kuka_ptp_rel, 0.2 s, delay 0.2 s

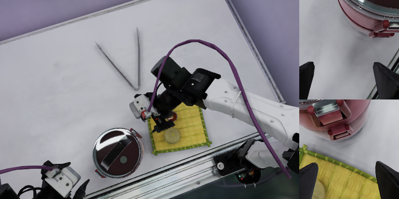R joints 32 94 65 -37 -53 -57, 228 -21 134, -23 80 -55, 97 22 -8, 70. L joints 6 37 40 -64 43 54, 151 226 160, 42 -63 -65, -85 -52 -4, 74. Camera 156 -4 755, 22 -8 -97, -34 -94 0

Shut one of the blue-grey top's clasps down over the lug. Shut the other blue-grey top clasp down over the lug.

R: PTP_REL {A1 -2.26, A2 -2.55, A3 -7.37, A4 13.24, A5 -4.25, A6 7.98}
R: GRIP(81.4)
L: PTP_REL {A1 -0.10, A2 -0.31, A3 -0.23, A4 0.22, A5 0.09, A6 0.25}
L: GRIP(81.6)
